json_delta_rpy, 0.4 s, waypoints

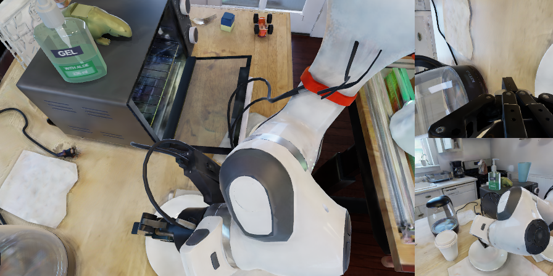R 635 280 63, 82 -7 -57, -56 7 -82, 0. Camera 509 346 574, 2 -46 -89, -100 -7 1

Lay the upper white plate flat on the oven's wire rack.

{"arm": {"position": {"x": -1.0, "y": -6.6, "z": -10.0}, "rotation": {"roll": -1.0, "pitch": 1.7, "yaw": 0.1}}}
